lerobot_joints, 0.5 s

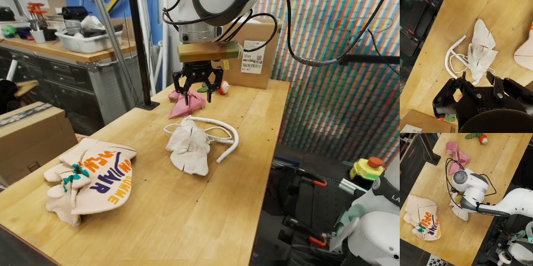R joints 18 6 -10 -116 -1 120 55, 560 76 146, -2 -1 -100, 76 65 -2, 59. Camera 271 540 406, 42 -70 -57, -85 -53 2
{"j1.pos": 18.1, "j2.pos": 5.5, "j3.pos": -10.1, "j4.pos": -116.3, "j5.pos": -1.3, "j6.pos": 120.4, "j7.pos": 54.7, "grip.pos": 70}

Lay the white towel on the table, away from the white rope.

{"j1.pos": 19.7, "j2.pos": -0.1, "j3.pos": -8.4, "j4.pos": -124.7, "j5.pos": -1.7, "j6.pos": 124.5, "j7.pos": 57.8, "grip.pos": 70}
